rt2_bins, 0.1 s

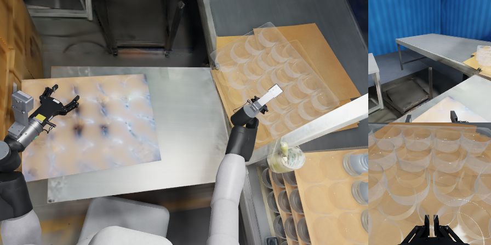R 727 -450 151, 64 -57 -51, -67 -74 0, 6. L 467 324 287, 93 -26 -25, -27 -96 -1, 70. Camera 148 48 1087, 37 -15 -92, 18 -96 23

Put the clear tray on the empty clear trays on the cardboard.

0 128 128 126 128 128 128 255 128 128 128 128 128 128 0
